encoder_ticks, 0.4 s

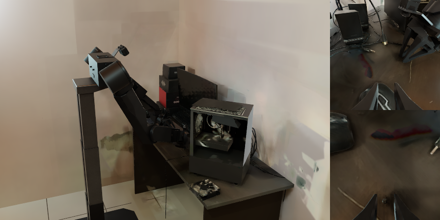R joints -28 -6 35 -42 -6 15 27, 493 72 21, 46 46 -76, 70 -71 -1, 20. L joints 44 -33 -88 33 33 -40 50, 480 221 91, 41 -87 -27, -90 -43 0, 18. Camera -334 -1645 967, 35 87 -34, 93 -37 0
1732,1982,2445,1575,1976,2213,2354,20,2552,1678,1052,2429,2419,1594,2613,18

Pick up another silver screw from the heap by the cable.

1731,1980,2446,1582,1976,2213,2351,18,2552,1678,1052,2429,2419,1594,2612,19
